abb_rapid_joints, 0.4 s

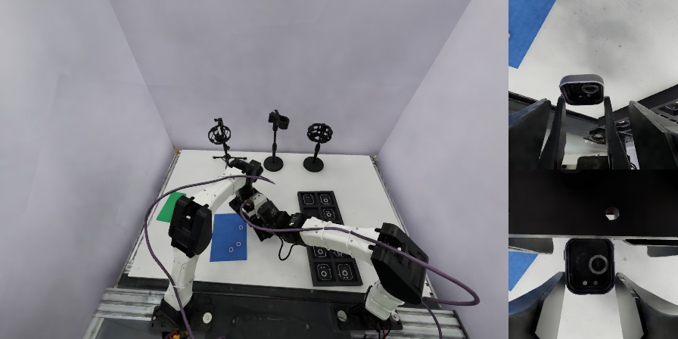R joints 52 100 65 -13 9 10, 281 34 85, 53 44 -73, 64 -77 0, 43. L joints -31 124 110 -78 9 -69, 315 52 99, -11 -10 -99, 63 -78 2, 70. Camera -77 43 832, 66 2 -75, 0 -100 -3
T_ROB_R: MoveAbsJ [52.4,99.7,64.7,-13.1,9.2,10.0], vmax, fine, tool0;
T_ROB_R: g_MoveTo 43.3;
T_ROB_L: MoveAbsJ [-30.8,124.0,110.0,-78.4,8.8,-69.2], vmax, fine, tool0;
T_ROB_L: g_MoveTo 69.9;

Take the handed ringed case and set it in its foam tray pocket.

T_ROB_R: MoveAbsJ [41.4,86.4,54.5,-18.3,15.7,17.3], vmax, fine, tool0;
T_ROB_R: g_MoveTo 0.0;
T_ROB_L: MoveAbsJ [-20.6,122.0,108.3,-81.7,7.7,-57.1], vmax, fine, tool0;
T_ROB_L: g_MoveTo 70.4;
